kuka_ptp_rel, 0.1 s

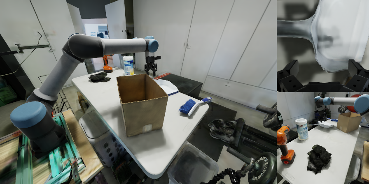R joints -191 -44 47 -85 -107 2, 761 -93 117, -18 -26 -95, -18 -94 29, 85. Camera 138 -602 447, 58 62 -53, 72 -69 -2

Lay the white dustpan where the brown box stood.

PTP_REL {A1 0.00, A2 0.06, A3 1.79, A4 -1.89, A5 0.05, A6 -0.07}
GRIP(85.0)
